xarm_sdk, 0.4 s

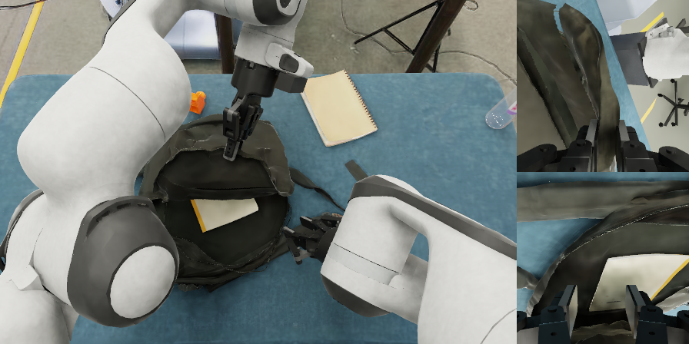R 399 -92 115, 50 49 -72, -55 82 17, 36. L 507 36 266, -70 30 -65, -55 34 76, 12. Camera 210 -9 852, 39 0 -92, 0 -100 0
right.set_servo_cartesian([399.1, -92.5, 114.5, 166.4, 42.4, -155.4])
right.set_gripper_position(361)
left.set_servo_cartesian([507.4, 36.1, 265.9, 130.5, -4.3, -116.8])
left.set_gripper_position(117)

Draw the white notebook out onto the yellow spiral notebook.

right.set_servo_cartesian([436.1, -30.8, 71.4, 164.4, 42.3, -166.0])
right.set_gripper_position(363)
left.set_servo_cartesian([507.8, 35.9, 265.6, 130.6, -4.3, -116.8])
left.set_gripper_position(0)
